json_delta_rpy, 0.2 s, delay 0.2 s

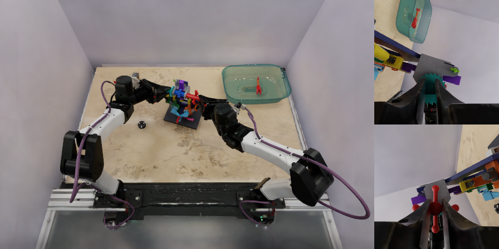R 362 -51 240, 94 22 -27, -29 9 -95, 18. L 411 96 239, 63 -74 -25, 29 -8 95, 14. Camera -155 12 954, 48 0 -87, 0 -100 0

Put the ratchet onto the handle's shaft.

{"right": {"position": {"x": 1.8, "y": -5.3, "z": -1.4}, "rotation": {"roll": -0.8, "pitch": 0.3, "yaw": -1.2}, "grip": 0.00}, "left": {"position": {"x": -1.1, "y": 0.9, "z": 0.4}, "rotation": {"roll": 0.1, "pitch": -0.1, "yaw": 0.1}, "grip": 0.34}}
